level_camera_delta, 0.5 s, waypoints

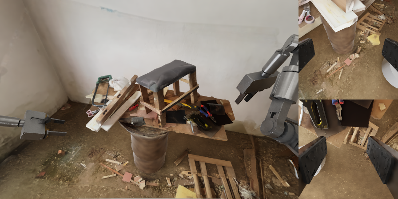R 488 477 569, -5 98 17, 95 0 30, 51. L -490 641 518, 67 64 37, 48 0 -88, 89. Base. Head 0 40. Camera 731, 0 64 77, 100 0 0

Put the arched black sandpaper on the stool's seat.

R500500500500500500498 L500500500500500500499 B523492506 E500500
